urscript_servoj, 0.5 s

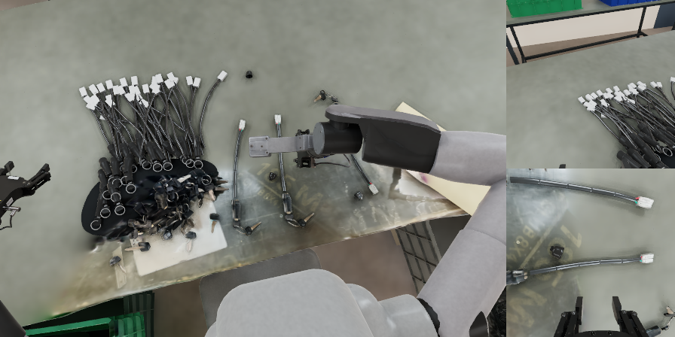R joints 92 53 -100 -117 46 68 28, 401 -146 81, 27 8 -96, 94 -24 24, 37. L joints 2 50 -33 -104 -16 58 -59, 467 441 201, 76 -28 -59, -35 -94 0, 70. Camera 119 39 997, 28 -7 -96, -25 -97 0
servoj([1.6112, 0.9287, -1.7425, -2.0414, 0.8013, 1.1895, 0.4860]) # right
rq_move(122) # right
servoj([0.0279, 0.8732, -0.5778, -1.8140, -0.2762, 1.0180, -1.0231]) # left
rq_move(0) # left

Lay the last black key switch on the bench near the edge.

servoj([1.6548, 1.0037, -1.7894, -1.9643, 1.4624, 1.1889, -0.1256]) # right
rq_move(121) # right
